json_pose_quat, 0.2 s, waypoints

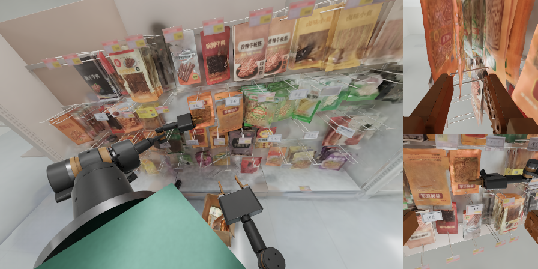R 378 271 799, 45 89 5, -89 45 -1, 72. L 570 649 890, 84 -54 6, 54 84 0, 20. Base. Head 49 43. Camera 126 40 1356, 45 64 -62, 73 -66 -16
{"right": {"position": [0.378, 0.271, 0.799], "rotation": [0.618, -0.362, 0.587, 0.376], "gripper": 0.072}, "left": {"position": [0.570, 0.649, 0.890], "rotation": [0.698, 0.193, 0.659, -0.203], "gripper": 0.020}, "base": [0.000, 0.000, 0.000], "head": [0.851, 0.751]}

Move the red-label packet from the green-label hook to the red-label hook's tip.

{"right": {"position": [0.378, 0.270, 0.799]}, "left": {"position": [0.578, 0.599, 0.894], "rotation": [0.704, 0.190, 0.655, -0.199]}, "head": [0.849, 0.752]}
